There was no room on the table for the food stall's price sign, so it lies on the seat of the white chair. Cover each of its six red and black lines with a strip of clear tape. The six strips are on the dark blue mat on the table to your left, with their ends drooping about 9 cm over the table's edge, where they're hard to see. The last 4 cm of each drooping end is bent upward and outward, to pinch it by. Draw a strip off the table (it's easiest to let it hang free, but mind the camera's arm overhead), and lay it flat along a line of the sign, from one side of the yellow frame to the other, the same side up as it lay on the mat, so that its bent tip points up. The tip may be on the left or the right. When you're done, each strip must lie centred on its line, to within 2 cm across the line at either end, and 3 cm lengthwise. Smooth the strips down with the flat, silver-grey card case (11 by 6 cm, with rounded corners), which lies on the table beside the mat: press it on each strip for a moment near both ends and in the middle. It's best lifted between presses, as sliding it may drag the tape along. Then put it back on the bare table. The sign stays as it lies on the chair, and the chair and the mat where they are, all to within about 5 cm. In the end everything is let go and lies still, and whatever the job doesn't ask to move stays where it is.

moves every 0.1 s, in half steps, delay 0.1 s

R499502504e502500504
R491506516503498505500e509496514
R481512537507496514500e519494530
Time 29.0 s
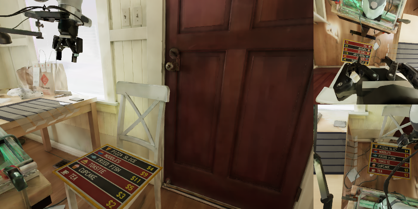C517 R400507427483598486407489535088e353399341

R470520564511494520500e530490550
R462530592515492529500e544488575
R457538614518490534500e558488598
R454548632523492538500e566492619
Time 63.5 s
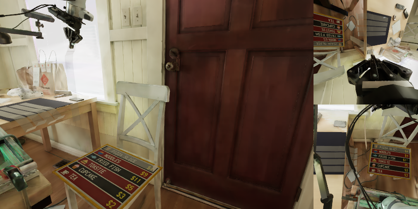C517 R377487487461588527420453536002e364397360

hold
hold
R498500496
R498500496
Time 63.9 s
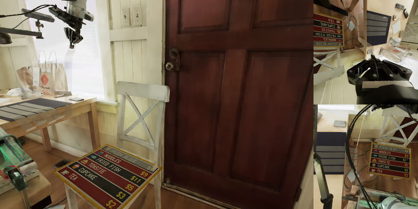C517 R377487488460588527420453536002e364397361

R498500496
R498500496
R498500496
R498500496
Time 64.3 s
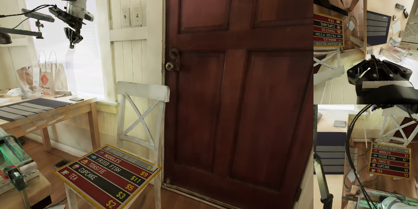C517 R377487488460588527420453536002e364397361

R498500496
R498500496
R498500496
R498500496
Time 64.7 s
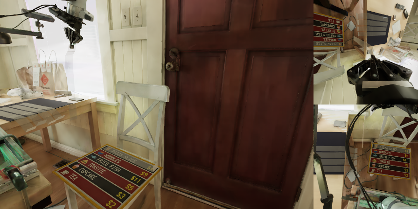C517 R377487488460588527420453536002e364397361

R498500496
hold
hold
hold
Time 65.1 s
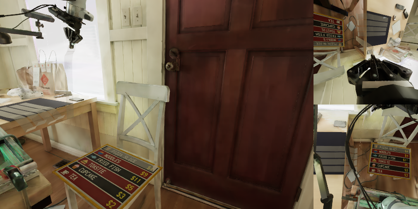C517 R377487487460588527420453536002e364397361

R503528508500502497498
R504558517498504496498
R507584525497506495498
R511602533497506492498
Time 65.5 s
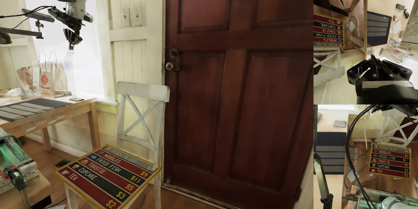C517 R376491487462588526419454537002e364397362

R511610539497508492498
R511584536498506496498
R511582536498506496498
R511582539498506496498
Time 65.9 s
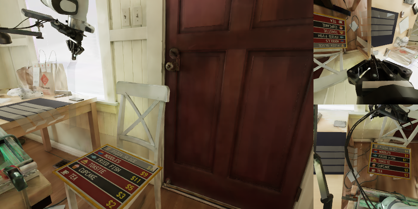C517 R378505489465590524419458541002e365398369

R509592542500506494498
R505576536501506496498
R505582536500506497498
R508586536500506497498
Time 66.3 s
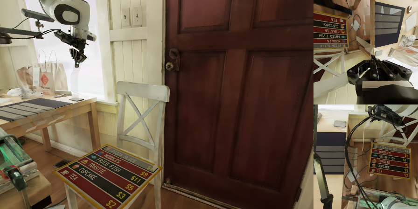C517 R379516492468592523419461544002e367400377

R510596538501506496498
R510578535
R512582532501504496498
R518586529501504496498
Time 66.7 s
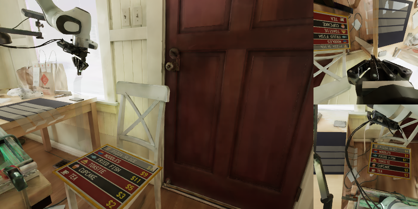C517 R380528493471593523420463546002e369403385

R523594528500504494498
R519578527
R524582524501502496498
R531584522501502496498
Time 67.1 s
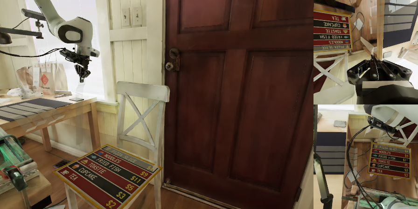C517 R383539493473594521420466549002e370406392

R538592517500502494498
R535576517
R543578511500502494498
R550578506502502494498
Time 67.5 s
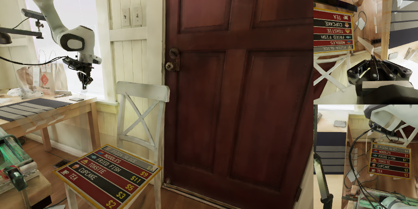C517 R386549492475595520419468550002e372409398

R558586500501502493498
R548570502
R552572498
R556572493501500493498
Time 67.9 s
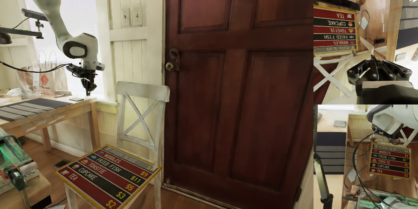C517 R393559489477596519419471551002e376414403

R564578487501500493498
R552566492501500493498
R553568491
R557572489501498493498
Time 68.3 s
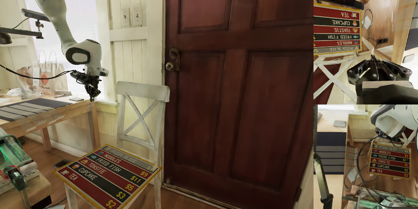C517 R399567485479596518419473551002e379417407

R564578484501498493498
R553566491
R555570489500500494498
R555572489500500494498
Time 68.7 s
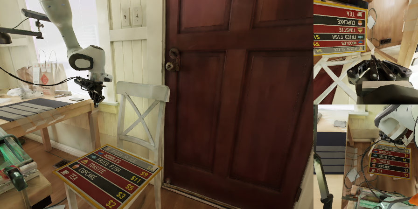C517 R407575480481597517418475551002e383421410

R561580484501500493498
R550568491501500493498
R553572488501500493498
R556574485501500493498
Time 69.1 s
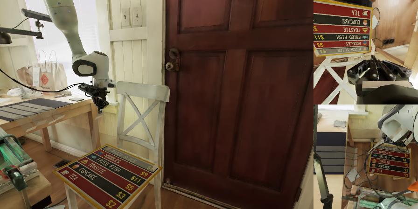C517 R413583475483597515417478552002e387426413

R561582482501500493498
R552570486500500494498
R556572485500498494498
R558576485499498492498
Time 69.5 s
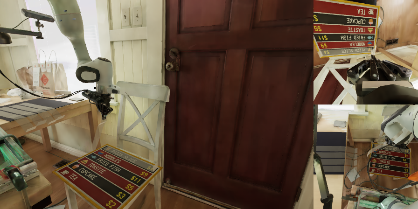C517 R420591471485598514417480552002e392431415

R565582480499498492498
R553570485501500493498
R555574482501500493498
R557578480499500492498
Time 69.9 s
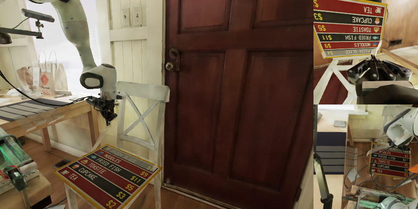C517 R427599467487598513416482552002e397438417

R564584476499500492498
R551572484499500492498
R555576479499498492498
R559580477499498492498
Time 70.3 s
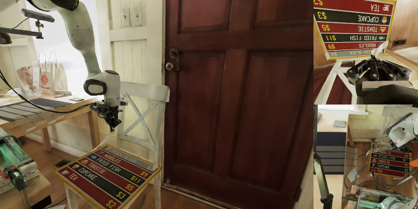C517 R434607462489599512416484552002e402444418

R565586474499498492498
R555574479499500492498
R558576476499500492498
R560580473498498490498
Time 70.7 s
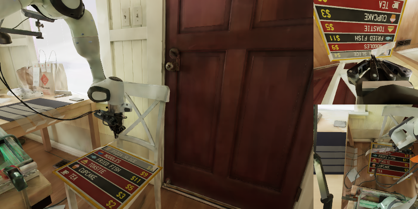C517 R441615458491599511416486553002e407452418

R566586470498498490498
R556574475498498490498
R559578472498498490498
R562582469498496490498
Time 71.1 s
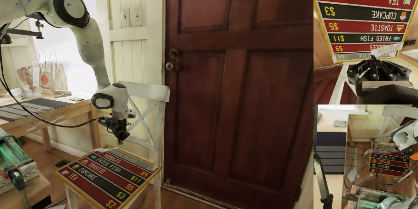C517 R447623454493599510416489553002e411460418

R568588464496496489498
R557576470497496492498
R560578467497496492498
R563580467495496490498
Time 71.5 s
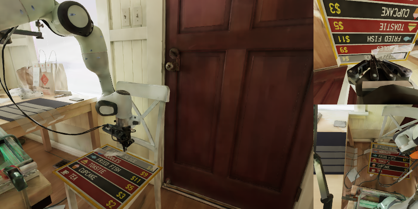C517 R454631449495599509416491554002e414468417

R570584463495496490498
R556572469497496492498
R560568465497494492498
R567566460497494492498
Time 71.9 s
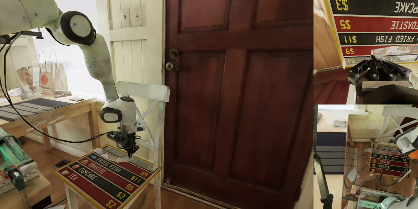C517 R462639445498600508416494554002e417476416

R572562457497494492498
R580556450495494493498
R580548448497494495498
R575540451495494496498
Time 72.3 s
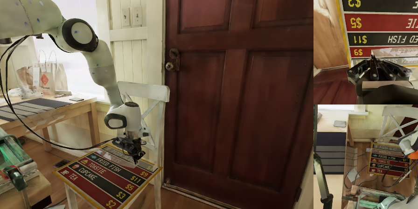C517 R473644438502600506416498554002e420482413

R565534459497496497498
R554530465
R543528471
R535528475
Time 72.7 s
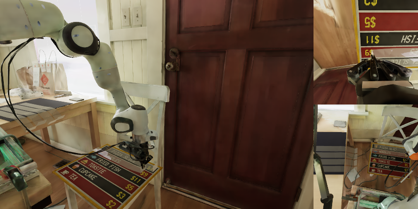C517 R482645432503600506417499555002e422486410

R528528477497496500498
R520526483
R516524485
R516524485
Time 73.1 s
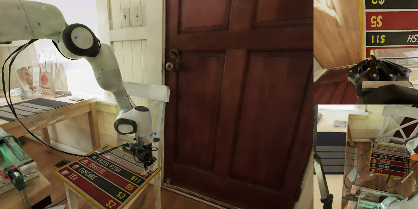C517 R486646430503600506417500556002e423488408

R516524485
R517524480497496500498
R516524482
R510522485
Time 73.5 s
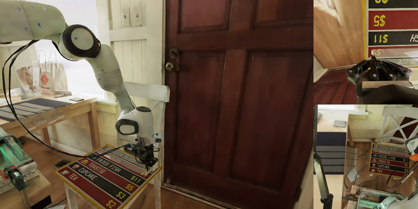C517 R488646429504600506417500556002e423488408

R505522488
R502522491
R499520492
R499520492
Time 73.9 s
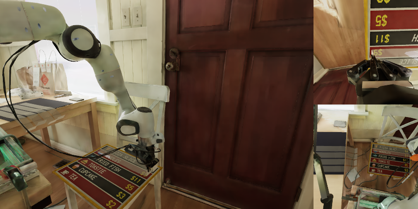C517 R489646429504600506417500556002e424489407

R499520492
R501518493
R501514496
R501508498
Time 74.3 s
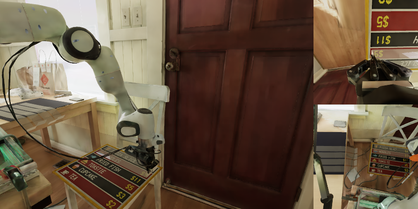C517 R489649427503600505416500555002e424491407

hold
R497500503
R496500505
R496500505
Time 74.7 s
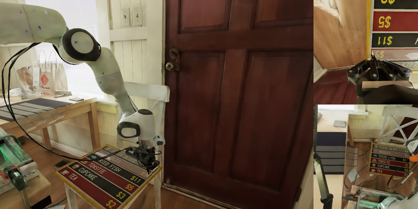C517 R489649427503600504416500554002e423492407

R496500505
R497498503500502500538
R497496503500502500538
R497478500500502500536
R498458496500504500526
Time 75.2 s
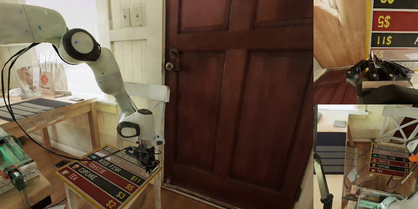C517 R488649428503600504415500553023e423491407

R491428498500504500517
R481398497500504500507
R469388499
R457386500
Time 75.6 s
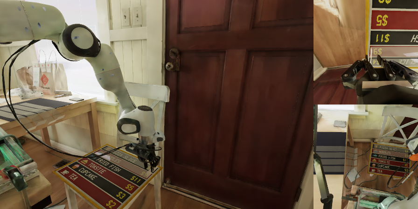C517 R489642430503600505415500553040e423485409

R460414494
R468440485
R477462477
R484474476
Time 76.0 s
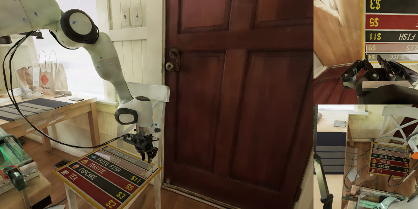C517 R485634432502600505416499553040e422476411

R490476478
R490480484
R489486488
R490494494
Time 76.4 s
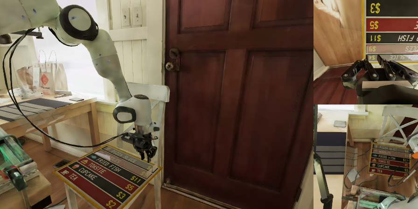C517 R485631430504600504416501554040e421473411

R493500499
R496504502
R499504504
R502504504
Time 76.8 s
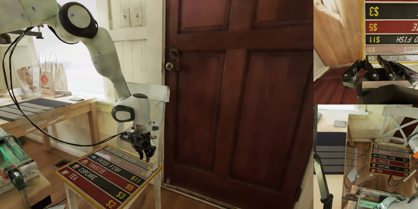C517 R483630429503600504416500555040e421471411

R503504503
R504504501
R504504501
R504504501
R504504501
R504504501
R504504501
R504504501
R504504501
R504504501
R503504500
R503504500
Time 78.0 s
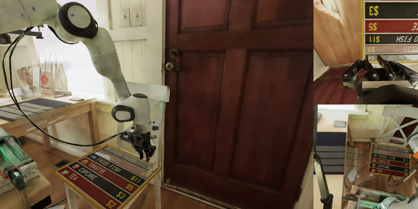C517 R484630430504600505416500554040e421472411

R501504498
hold
hold
hold
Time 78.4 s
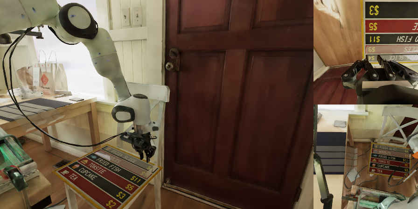C517 R484631429504600504416501555040e421472411

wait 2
R477494517503500505500e493490505
R416476563508498518500e474462520
R322448626515496534500e444424544
R336446612512494532500e446424541
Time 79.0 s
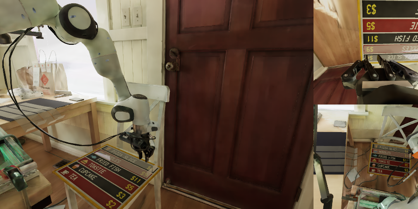C517 R477631436498600509416493555040e419470413

R255406645517490544500e414386550
R309418591512492535500e434402533
R223382614518488550500e409372532
R292402568513492537500e432396515
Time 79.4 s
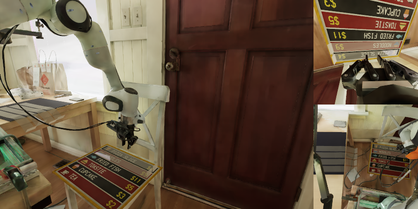C517 R446623459479596517417473549040e409461420

R207366587519488551500e404370512
R282390549513490537500e426396502
R212358557519486548500e403378495
R294386527512488535500e430404489
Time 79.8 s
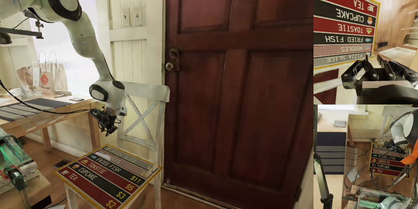C517 R409609474458587525423452541040e397449423

R251362525517486541500e414392481
R327394504511490530500e439416479
R313384499512490532500e436414473
R348400489509492526500e447428473
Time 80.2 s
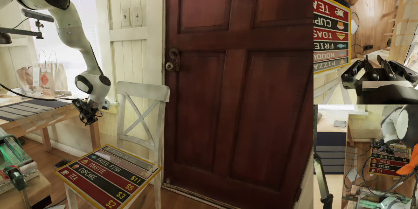C517 R378595480443577529430436532040e387439423

R393424483506494521500e463442476
R442448479502496513500
R474466478499500507500
R489474480
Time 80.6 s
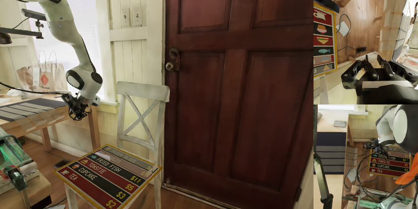C517 R366589481437572529434431529040e383434421

R490476481
R490476481
R493478483
R495484490
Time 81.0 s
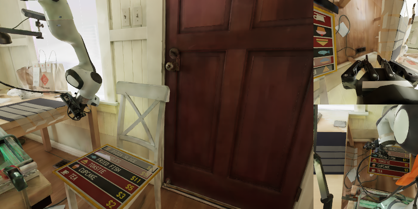C517 R365587479436571529435430529040e383433420

R497490495
R498496499
R497502500
R499506502
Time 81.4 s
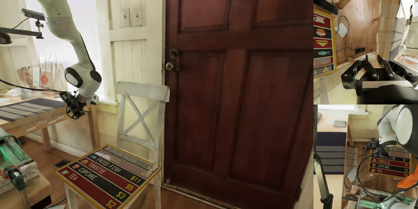C517 R365585478436571529435429529040e382431419

R499506502
R500506503
R500506503
R500506503
R500506503
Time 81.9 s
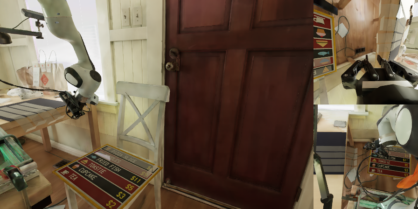C517 R365585478436571529435429529040e382431419

R502506501
R503506503
R503506503
R500504503
R500504503
R502504504
R502502504
hold
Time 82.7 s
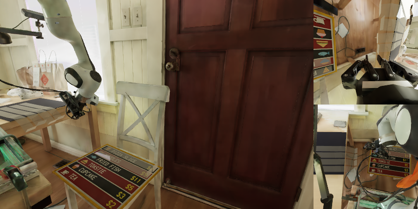C517 R365586478436571529435430530040e382431420

hold
hold
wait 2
R471500506
R442498515502500501500
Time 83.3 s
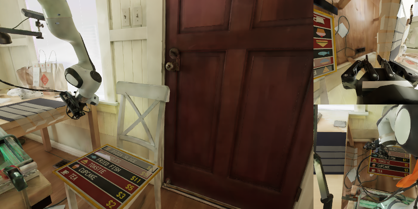C517 R365586479436571529436429529040e381431420

R443498514
R436506516
R442512515
R454512513
